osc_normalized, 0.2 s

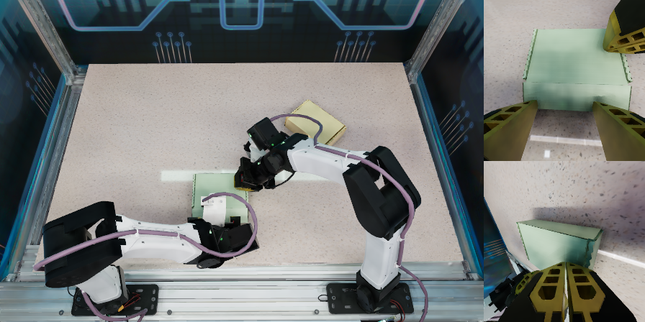R 282 7 52, -2 57 -82, 2 -82 -57, 0. L 189 71 40, 70 4 -72, 3 -100 -3, 76. Camera -163 7 951, 50 -1 -86, -1 -100 0

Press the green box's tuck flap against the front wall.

[0.002, -0.003, 0.000, 0.000, 0.000, 0.000, 1.00, 0.004, 0.002, -0.012, 0.000, 0.000, 0.000, -0.64]
